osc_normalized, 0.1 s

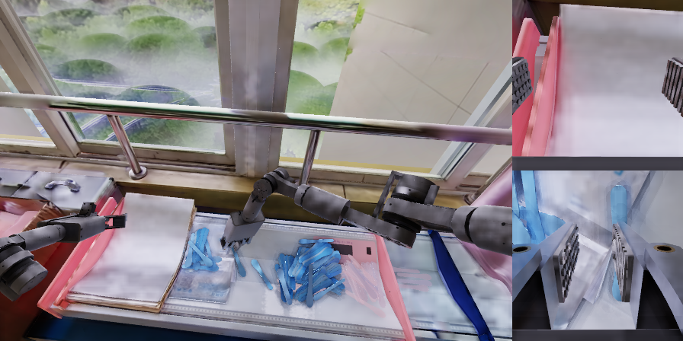R 465 80 29, 3 27 -96, 42 -88 -24, 23. L 480 440 160, 72 1 -69, 0 -100 -1, 81. Base. Camera 58 4 778, 72 1 -69, 4 -100 3

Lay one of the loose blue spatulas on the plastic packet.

[-0.002, -0.016, -0.005, -0.013, -0.005, 0.013, 0.40, 0.000, 0.000, 0.000, 0.000, 0.000, 0.000, -1.00, 0.000, 0.000, 0.000]
